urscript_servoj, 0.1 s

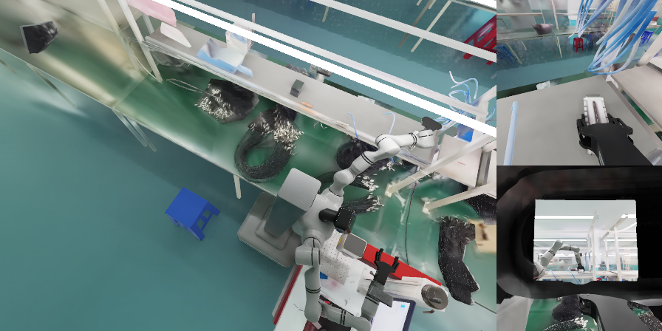R joints 32 81 -82 -83 -37 -76 112, 320 -37 527, 0 100 10, 100 0 0, 65. L joints 68 17 61 54 44 57 -224, 293 712 473, 18 60 -78, 95 -30 0, 60. Camera -230 -412 1696, -20 35 -92, 87 50 0
servoj([0.5611, 1.4198, -1.4256, -1.4553, -0.6448, -1.3255, 1.9516]) # right
rq_move(1) # right
servoj([1.1885, 0.2920, 1.0682, 0.9457, 0.7679, 0.9972, -3.9082]) # left
rq_move(21) # left

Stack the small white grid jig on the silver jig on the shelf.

rq_move(0) # right
servoj([1.1841, 0.2871, 1.0683, 0.9497, 0.7690, 0.9937, -3.8997]) # left
rq_move(0) # left
